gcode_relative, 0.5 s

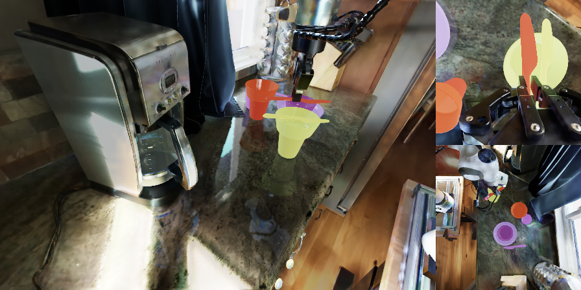R 459 -10 183, -3 0 -100, -53 85 1, 15. Camera 267 534 420, 52 -60 -61, -75 -66 2

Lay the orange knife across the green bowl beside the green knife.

G91 G1 X-5.8 Y4.3 Z-16.6 A0.0 B0.2 C0.2 S0.4
